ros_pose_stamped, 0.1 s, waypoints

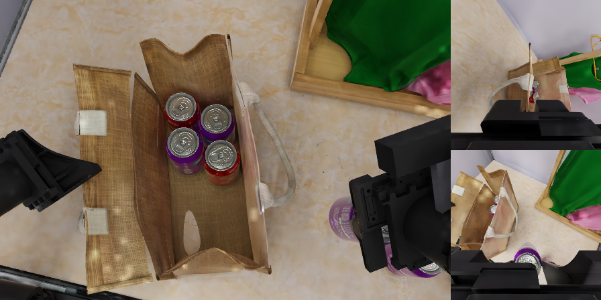R 235 -169 296, 46 31 -83, 53 -85 -2, 63. L 231 214 208, 75 -38 -54, 24 -60 76, 2. Camera 147 -3 762, 27 6 -96, 22 -98 0
right_pose: {position: {x: 0.2352, y: -0.1689, z: 0.2960}, orientation: {x: -0.921, y: -0.262, z: -0.275, w: 0.089}}
right_gripper: {position: 0.0626}
left_pose: {position: {x: 0.2311, y: 0.2139, z: 0.2078}, orientation: {x: 0.830, y: 0.282, z: 0.335, w: 0.345}}
left_gripper: {position: 0.0023}

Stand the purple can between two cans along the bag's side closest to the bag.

right_pose: {position: {x: 0.2231, y: -0.1864, z: 0.2415}, orientation: {x: -0.928, y: -0.249, z: -0.267, w: 0.073}}
right_gripper: {position: 0.0223}
left_pose: {position: {x: 0.2308, y: 0.2133, z: 0.2074}, orientation: {x: 0.831, y: 0.286, z: 0.334, w: 0.342}}
left_gripper: {position: 0.0000}
